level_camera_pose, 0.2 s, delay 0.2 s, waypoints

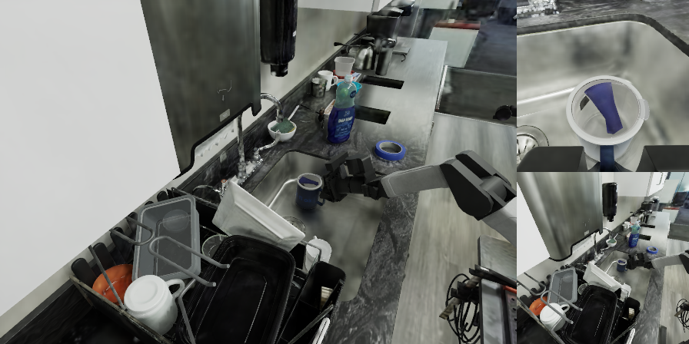R 219 711 772, -61 50 61, 71 1 70, 12. Camera 784, -1 61 79, 100 2 0
R555678443439550561571501570012

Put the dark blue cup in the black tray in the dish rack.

R555666442435552556566501575000
